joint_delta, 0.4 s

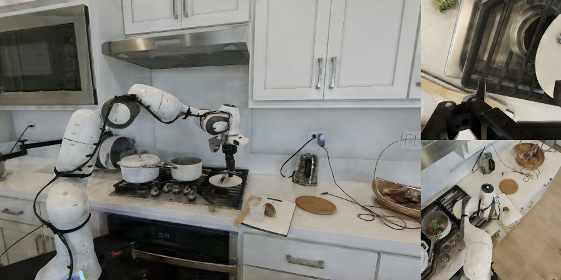R joints 0 18 -6 -93 11 116 18, 678 -30 167, 9 15 -98, 49 86 17, 74. Camera 54 -817 515, 54 83 -18, 84 -55 -1

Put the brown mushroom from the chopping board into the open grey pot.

R443541499545547493388501
